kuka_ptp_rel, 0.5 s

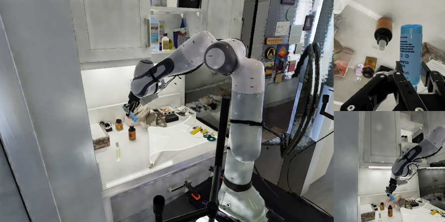R joints 35 5 -20 -123 5 151 -12, 627 180 210, 39 13 -91, -38 92 -3, 30. Camera -361 667 678, 73 -56 -39, -61 -79 0

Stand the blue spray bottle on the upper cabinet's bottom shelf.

PTP_REL {A1 -5.88, A2 -17.79, A3 -0.22, A4 -8.47, A5 -2.80, A6 6.16, A7 -4.13}
GRIP(0.0)
